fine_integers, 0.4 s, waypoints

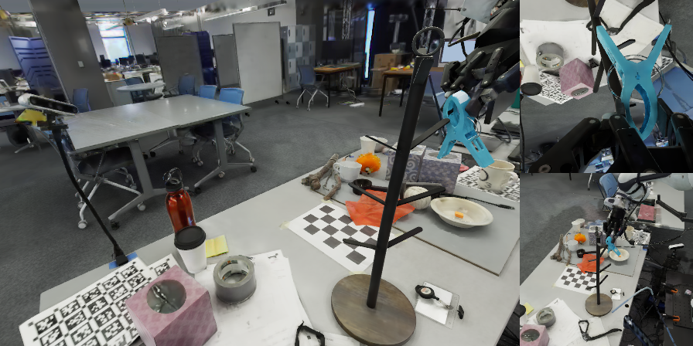R 555 -28 434, 12 69 -71, -91 37 20, 33. Camera 445 470 541, 71 -56 -44, -64 -76 -7
55529,-2795,43368,-13211,21414,7663,3348

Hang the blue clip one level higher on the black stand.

56056,-3126,43365,-13270,21824,7707,0
